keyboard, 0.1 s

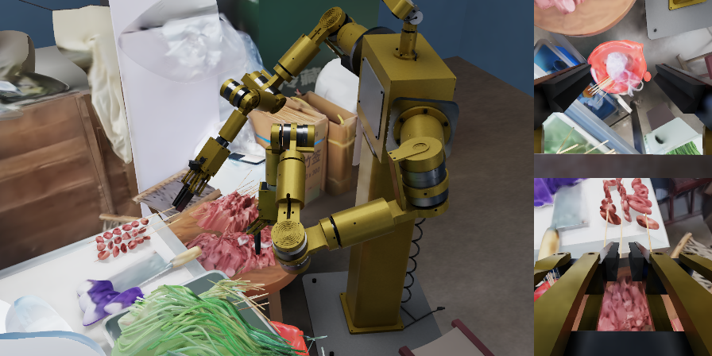R -267 1146 1532, -57 72 -39, -47 10 87, 13. L 20 1149 1313, 0 100 0, 100 0 -10, 77. Camera 1369, 0 56 83, 100 0 0

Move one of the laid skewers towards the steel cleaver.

R> f1
